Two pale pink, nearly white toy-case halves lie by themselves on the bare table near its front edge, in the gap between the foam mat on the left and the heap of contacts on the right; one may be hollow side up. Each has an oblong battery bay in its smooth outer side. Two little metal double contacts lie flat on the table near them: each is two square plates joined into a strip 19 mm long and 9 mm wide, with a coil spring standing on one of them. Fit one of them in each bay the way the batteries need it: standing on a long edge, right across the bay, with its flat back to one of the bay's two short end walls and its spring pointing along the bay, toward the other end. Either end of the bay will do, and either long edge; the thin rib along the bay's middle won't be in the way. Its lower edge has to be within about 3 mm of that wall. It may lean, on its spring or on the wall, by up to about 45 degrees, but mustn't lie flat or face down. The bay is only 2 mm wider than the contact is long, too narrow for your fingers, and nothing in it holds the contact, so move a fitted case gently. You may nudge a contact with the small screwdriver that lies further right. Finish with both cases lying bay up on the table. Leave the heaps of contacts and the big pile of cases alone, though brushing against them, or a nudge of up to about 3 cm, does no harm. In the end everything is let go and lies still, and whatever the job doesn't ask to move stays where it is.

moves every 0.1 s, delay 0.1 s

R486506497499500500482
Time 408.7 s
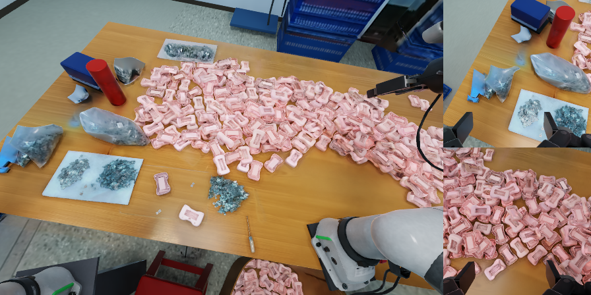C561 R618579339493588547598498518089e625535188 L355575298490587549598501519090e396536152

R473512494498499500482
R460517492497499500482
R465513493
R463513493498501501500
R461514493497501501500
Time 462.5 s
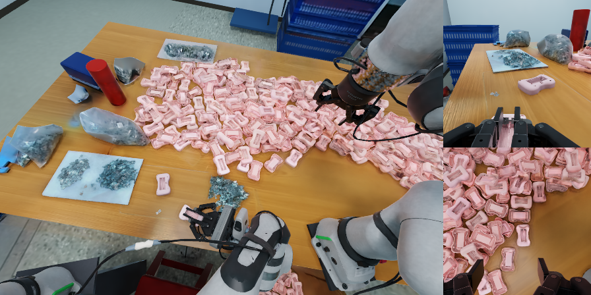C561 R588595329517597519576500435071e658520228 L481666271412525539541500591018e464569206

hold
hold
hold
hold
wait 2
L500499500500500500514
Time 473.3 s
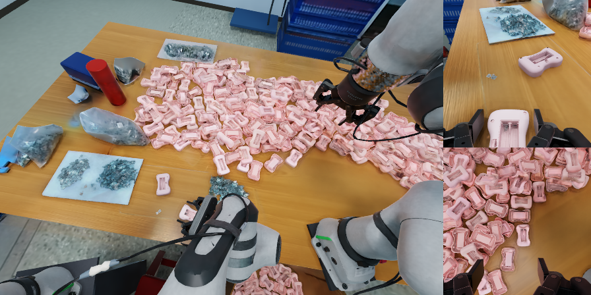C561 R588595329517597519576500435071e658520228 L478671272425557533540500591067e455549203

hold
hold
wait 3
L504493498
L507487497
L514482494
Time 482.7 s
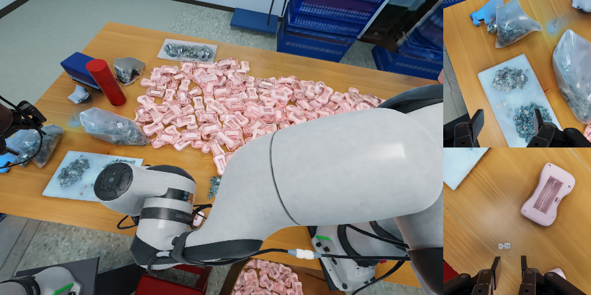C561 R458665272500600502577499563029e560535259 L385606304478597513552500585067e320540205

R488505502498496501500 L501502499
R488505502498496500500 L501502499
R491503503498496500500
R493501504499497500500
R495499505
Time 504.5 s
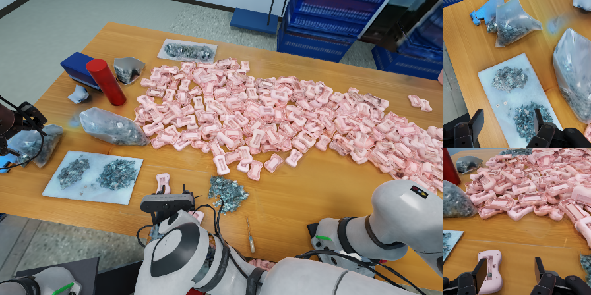C561 R469652291491557582600506507064e564535224 L385607304478597513552500585067e320540206

R473515510505493496500
R478512511504494496500
R481511511504494496500
R484510510503495496500
R486509510503495496500
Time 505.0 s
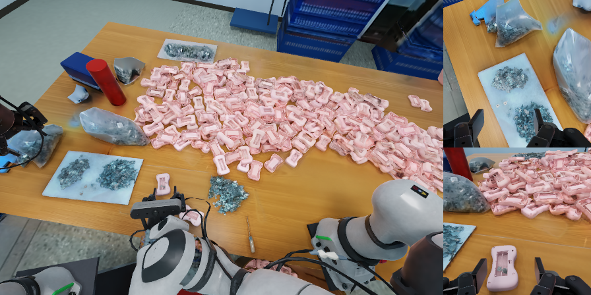C561 R462656291487552584599504513064e558543221 L385607304478597513552500585067e320540206

R488508510502496496500
R490507511502496496500
R492507511502496496500
R493508511502496496500
R494508511501496496500
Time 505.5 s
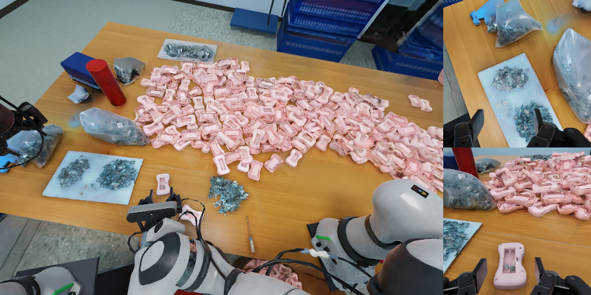C561 R459659290485550585599503515064e556546220 L385607304478597513552500585067e320540206

R495506511501497497500
R496504511501498497500
R497502511500498497500
R498500511500498497500
R499500511500498497500
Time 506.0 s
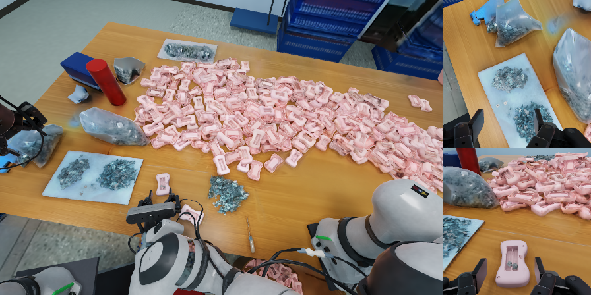C561 R458661290485550585599502517064e555548220 L385607304478597513552500585067e320540206

R499500511500498497500
R500500509
R500500506
hold
R500499498
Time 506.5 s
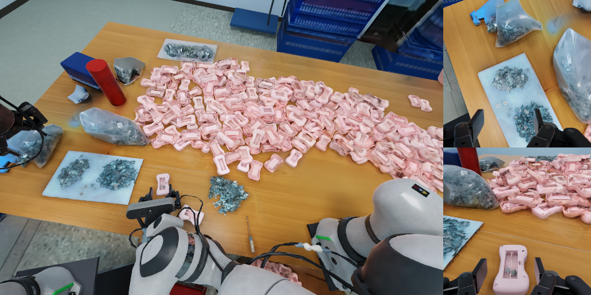C561 R457661294484550585598499518064e554548222 L385607304478597513552500585067e320540206

R501498497
R501498498
R502498499
R502497500
R502498500
R502498500
R502498500
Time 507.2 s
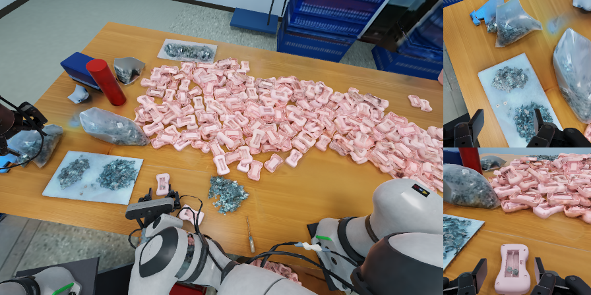C561 R457661293484550585598499519064e554548222 L385607304478597513552500585067e320540206

R503499500
R503499500
R503500500
R503500500
R503506500
R503512500
R502517500
R501520500
R499520501
R497519501
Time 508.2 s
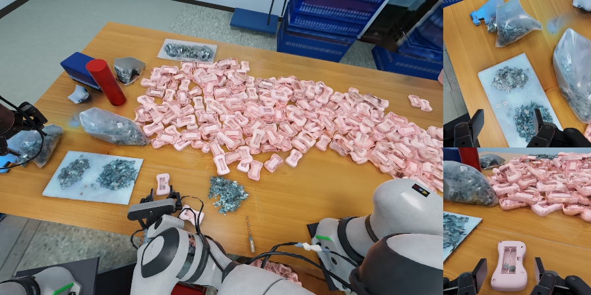C561 R458663293485550585598498519064e554549222 L385607304478597513552500585067e320540206

R496519501
R494518501500501503500
R493517501499501504500
R492516501499501504500
R491516501499501504500
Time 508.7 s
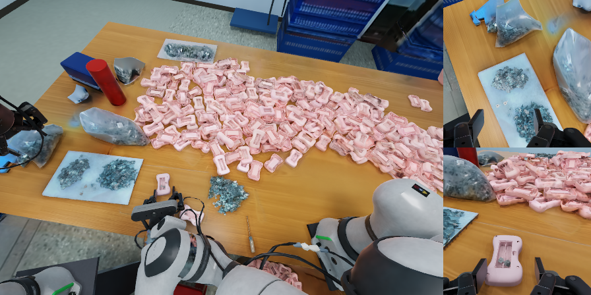C561 R460667293485550585598496519064e553551221 L385607304478597513552500585067e320540206

R490515501499501504500
R490515500499501504500
R489513500499501504500
R489512501499501503500
R489511501499501503500
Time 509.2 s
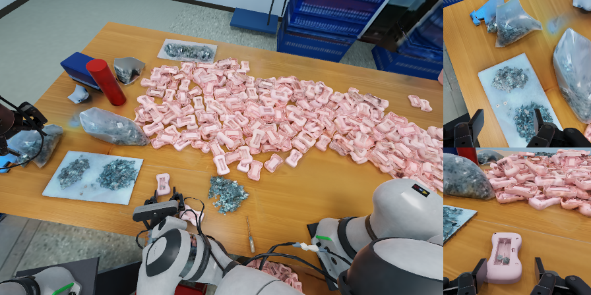C561 R460668293485550585598496519064e553552221 L385607304478597513552500585067e320540206

R490511501499501503500
R490511501499501503500
R492511501499501503500
R494509501
R497505501
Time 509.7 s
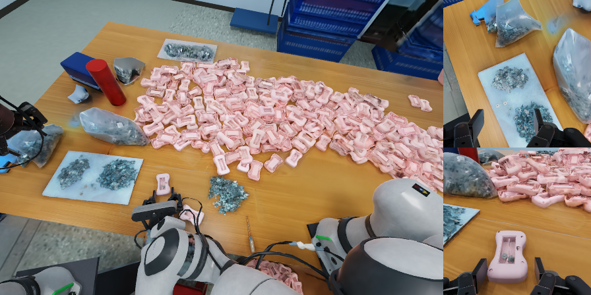C561 R458670293484550585598499519064e552554221 L385607304478597513552500585067e320540206

hold
hold
R502498498
R502498499
R503498499
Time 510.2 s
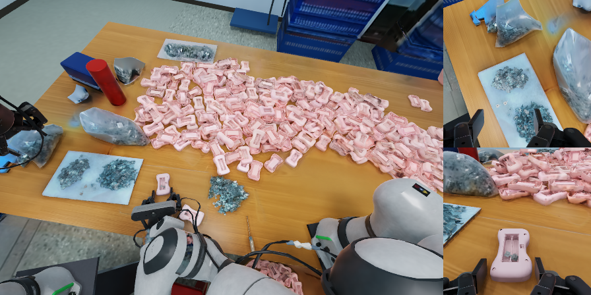C561 R457671293484550585598500518064e551555221 L385607304478597513552500585067e320540206

R502498499
R502498499
R502498499
R502498499
R502498499
R502498499500500500492
R503498499500500499492
R503499500500500499492
R503499500
R503499500
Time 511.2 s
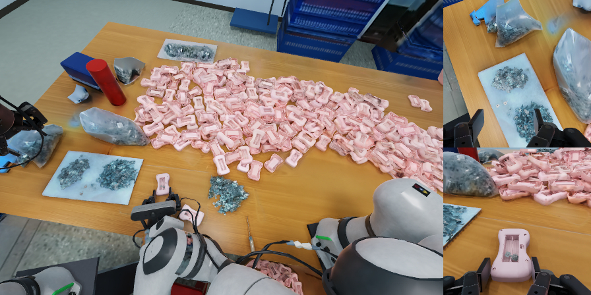C561 R457671293484550585598500518055e551555221 L385607304478597513552500585067e320540206

R503500500
R503500500
R503500500
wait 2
R500499500500500500460
R500499500500500500460
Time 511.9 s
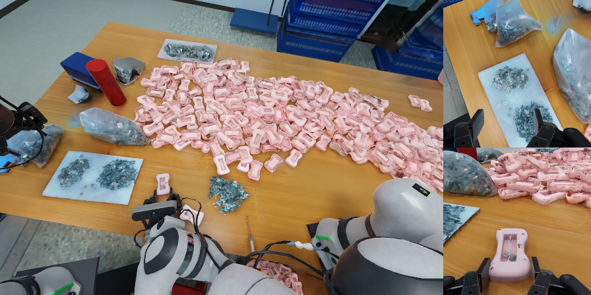C561 R457671293485551585598499518055e551555221 L385607304478597513552501585067e320540206

R500499500500500500460
R500500500501500500460
R500500500501500500460
R499500500501500500460
hold
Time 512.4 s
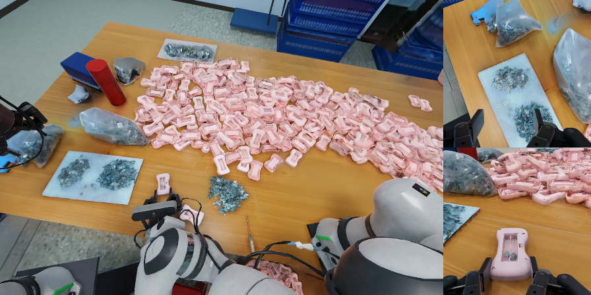C561 R458671293485551585598499518051e551555221 L385607304478597513552501585067e320540206

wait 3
R499498501
R499495500
R499491500
R499486500
R499487500
R500489501
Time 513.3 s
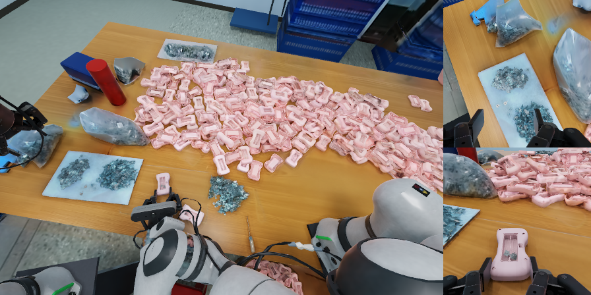C561 R457669293485550585598499518051e551554221 L385607304478597513552501585067e320540206

R501493501
R502496502
R502497501
R502497501
R501497501
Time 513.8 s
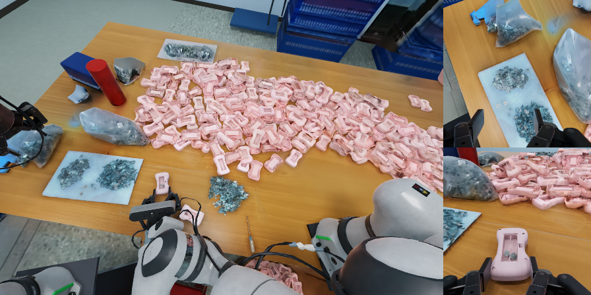C561 R457668293485550585598499518051e552553221 L385607304478597513552501585067e320540206

R501498500
hold
hold
hold
hold
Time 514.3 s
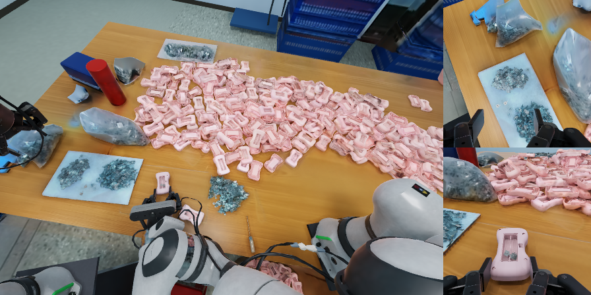C561 R458667293485550585598499518051e553551221 L385607304478597513552501585067e320540206

R500489501500499493490
R501478501500498486490
R507471501500498481490
R511470501499499478490
R518475500499500477490
R524482501499500476490
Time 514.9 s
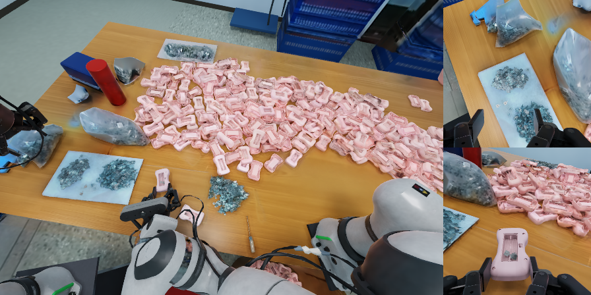C561 R460657293493550586595476521051e555547223 L385607304478597513552501585067e320540206

R529488502499500476490
R532493502499500476490
R534496502499500477490
R533498502498500478490
R525500501498501484490
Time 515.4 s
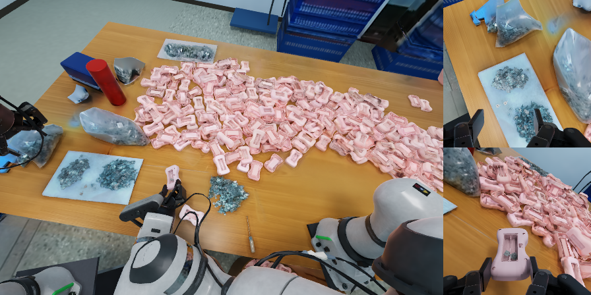C561 R470653294506549587584450522051e557542225 L385607304478597513552501585067e320540206

R522502501498501486490
R519502501498501487490
R518503501498501488490
R516503500498501489490
R511503500498502493490
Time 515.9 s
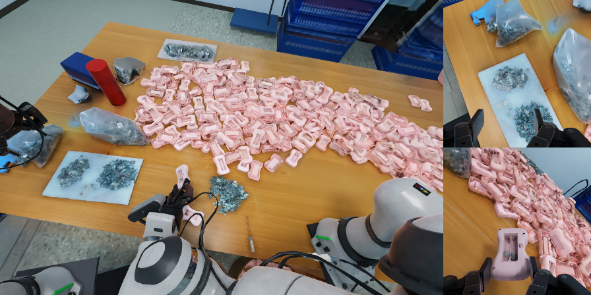C561 R478653295514547587572435523051e558541225 L385607304478597513552501585067e320540206

R506502500498499490490
R503501499497496485490
R501501500496493481490
R499501500496492479490
R497500500496492479490
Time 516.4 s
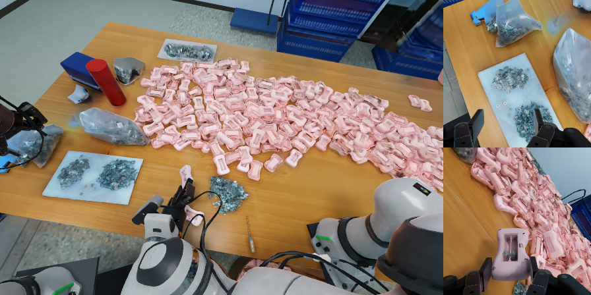C561 R481653295517545588557423529051e558541226 L385607304478597513552501585067e320540206

R496500501497491479490
R494499501497491479490
R492498502497490479490
R491497502498490479490
R490497503498489479490
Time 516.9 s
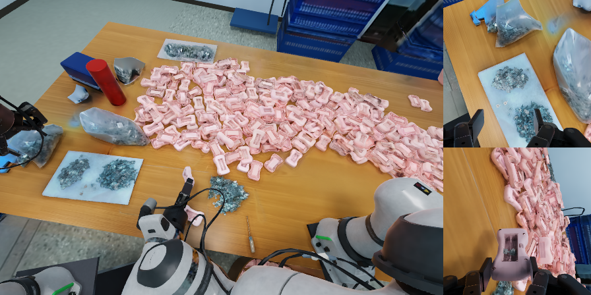C561 R482654294519545587529412539051e558541227 L385607304478597513552501585067e320540206

R489497503498489479490
R489498503498489479490
R489498503498490479490
R490498503498490479490
R489498503499489479490e492504513
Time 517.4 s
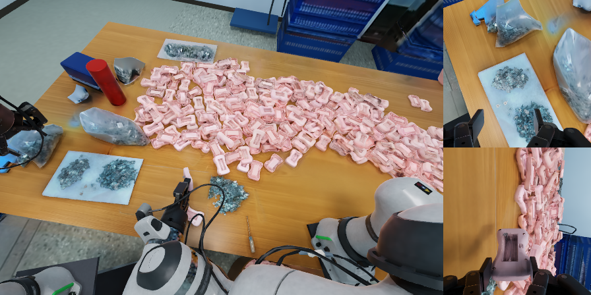C561 R483654294519543588493411545051e557541228 L385607304478597513552501585067e320540206

R489498503499489479490e493504513
R490499503498490479490
R490499503498490478490
R489499504498490478490
R489500503498490477490
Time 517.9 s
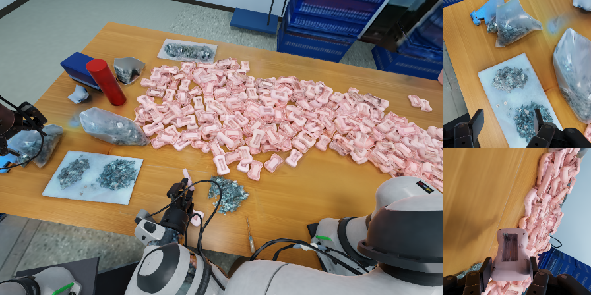C561 R483654294519540590461419545051e556541230 L385607304478597513552501585067e320540206

R489501503498490477490
R489502503498490477490
R489503504499490477490
R489504504499490477490
R488505504499490477490
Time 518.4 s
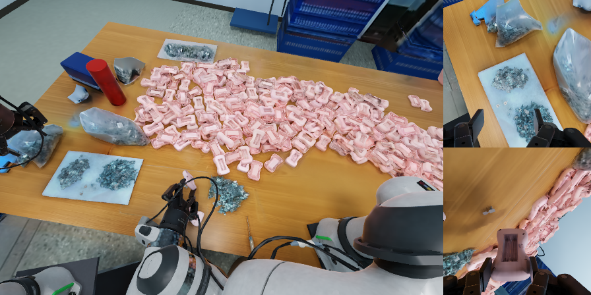C561 R483654293519538590432438540051e556542231 L385607304478597513552501585067e320540206

R488506504499490477490
R488506504499491477490
R488507504499492478490
R487507504498492478490
R487507504498492479490
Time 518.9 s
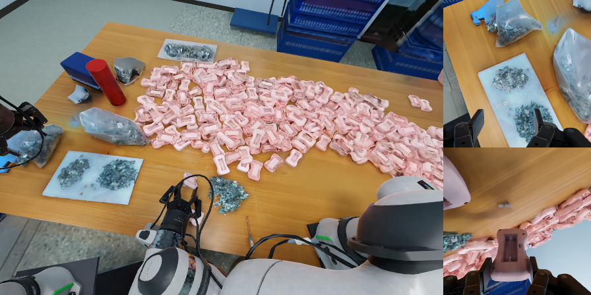C561 R484654293519536591412464532051e555542231 L385607304478597513552501585067e320540206

R487507504498492479490
R488507504498492479490
R488508504498492479490
R488508504498492479490
R488507504500494485490
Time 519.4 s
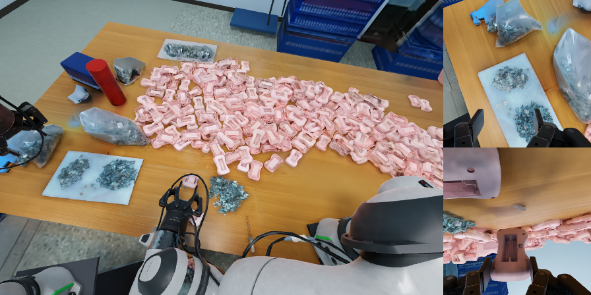C561 R484655293519536591403490524051e554543232 L385607304478597513552501585067e320540206

R488506504501497492490
R488506504501499497490
R488505503
R487505504
R488505504
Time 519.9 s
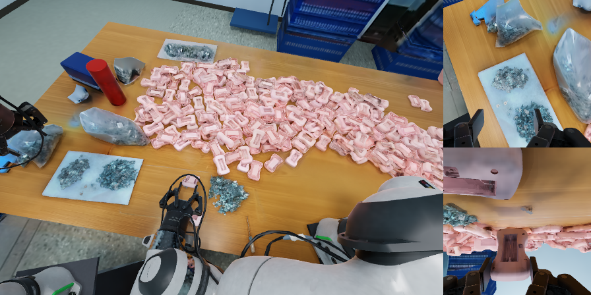C561 R484656293519535592402500520051e554544232 L385607304478597513552501585067e320540206

R489505504
R491504502
R494501500
R497499499
R499498498
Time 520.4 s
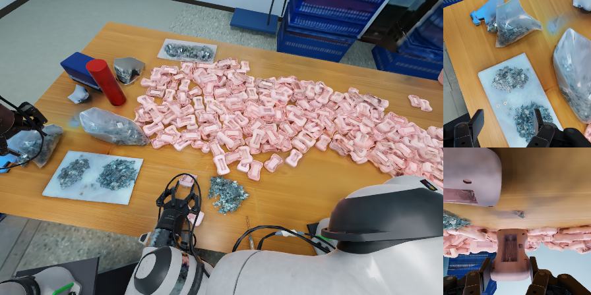C561 R481657294519534592402499521051e552547234 L385607304478597513552501585067e320540206

R501498499
R502498499
R502498500
R502498500
R502498500
R502498500
R502498500
R502498500
R502496500501503507490
R502495500502506515490
R502494499503509522490
R503495499504511525490
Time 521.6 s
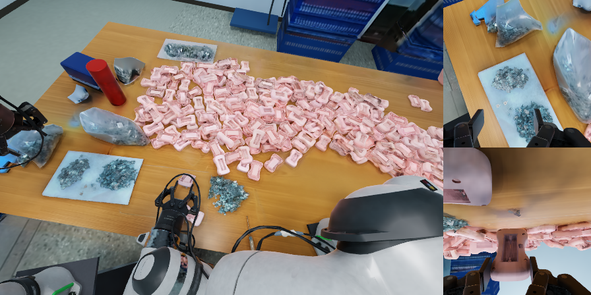C561 R480656294519534592403493523051e552547234 L385607304478597513552501585067e320540206

R504496498504512526490
R505497498503513526490
R506498497503514527490
R506498496502514527490
R505499496502514527490
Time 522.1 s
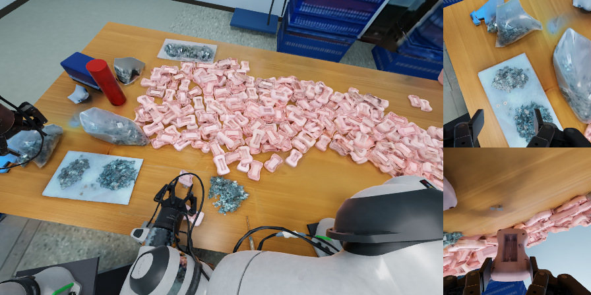C561 R480654295520534592413463533051e552546233 L385607304478597513552501585067e320540206

R504499496502514527490
R503500496502513528490
R503500496502513528490
R502501496502513528490
R503501496502513528490
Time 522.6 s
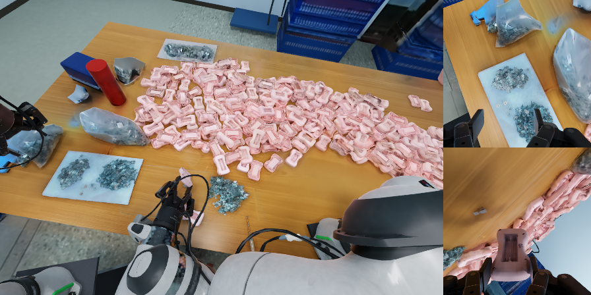C561 R480652295521536591435436541051e553544233 L385607304478597513552501585067e320540206

R503501496501513528490
R504501496501513528490
R504501496501513528490
R505501496501513528490
R506502496501513528490
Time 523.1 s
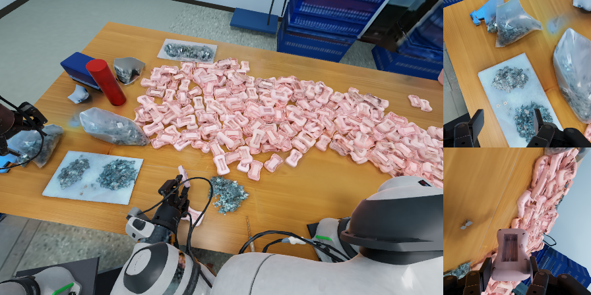C561 R479650295522538590464418544051e554543232 L385607304478597513552501585067e320540206

R506502496501513528490
R507502496501513528490
R507501495501513527490
R507501495501513527490
R506501495501513528490
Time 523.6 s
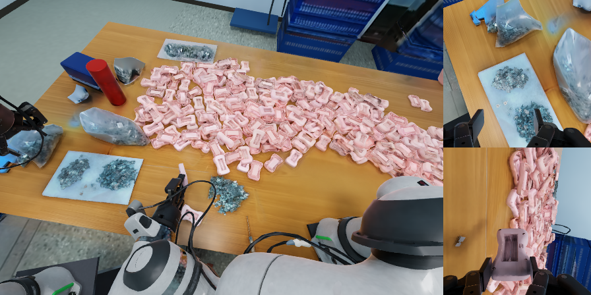C561 R478649296521541589498409542051e556542232 L385607304478597513552501585067e320540206

R506501496501513528490e507491502
R506501496501513528490e507491502
R506501496501513528490
R505502496501513528490
R505503497500510520490
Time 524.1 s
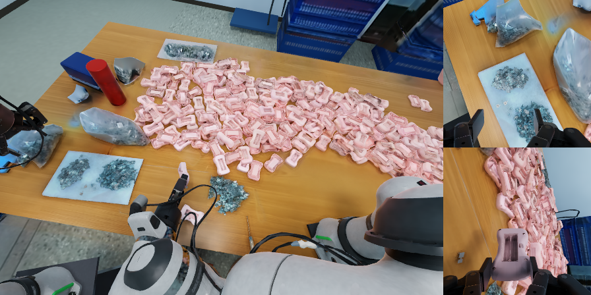C561 R479647295520543588532412536051e557540232 L385607304478597513552501585067e320540206

R505503497499506513490
R505504497499504508490
R505504497498503506490
R505504496498503505490
R504504496498502504490
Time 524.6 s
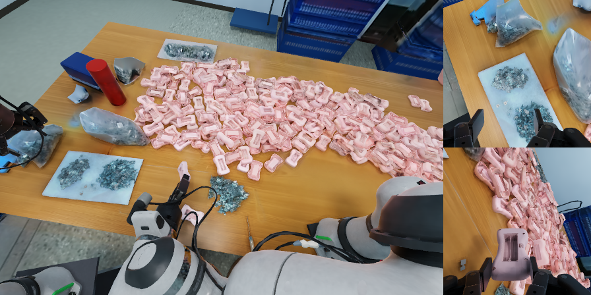C561 R479647295519544588544416533051e558539232 L385607304478597513552501585067e320540206

R504503497498502503490
R503502497
R502501499
hold
hold
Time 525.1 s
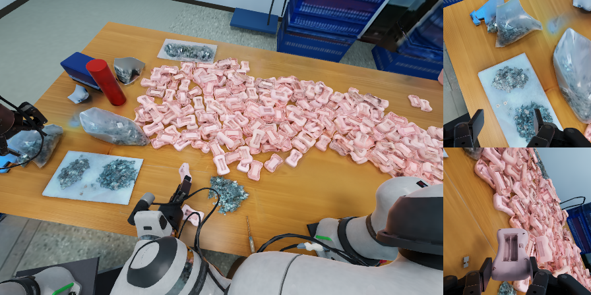C561 R480648295519546587547418533051e559538231 L385607304478597513552501585067e320540206

hold
R499500500501503507490
R499499500503506514490
R500498500504509520490
R500497500504510522490
R488496498502508524490
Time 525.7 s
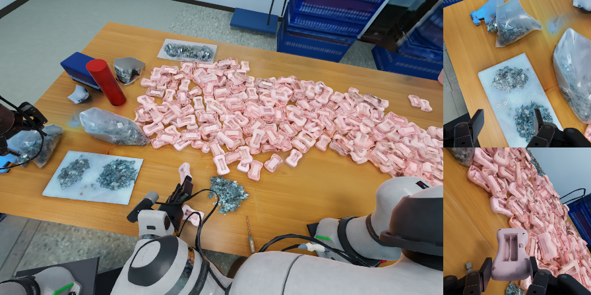C561 R480648295518547587563427526051e559537231 L385607304478597513552501585067e320540206

R476495497500505525490
R467500497499503526490
R462505498500503526490
R460512499501502526490
R458517500502501526490
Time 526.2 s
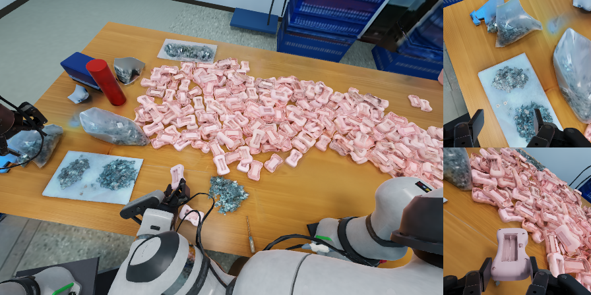C561 R471649293507554584586454522051e559537231 L385607304478597513552501585067e320540206

R458525502503501526490
R459530503504501526490
R464532504505501524490
R469530503505500522490
R475525503505499517490
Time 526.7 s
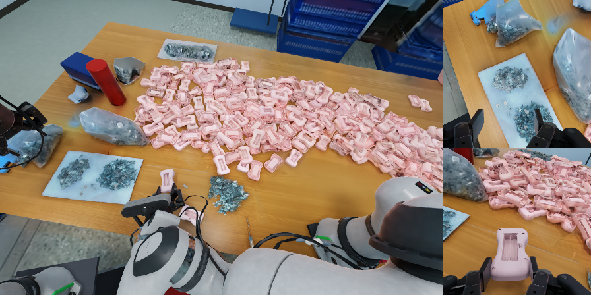C561 R463657292494556583597483518051e557541229 L385607304478597513552501585067e320540206

R479520503505499514490
R481514503505498510490
R483510504504498508490
R484511504504497505490e490516499
R485512504504497503490
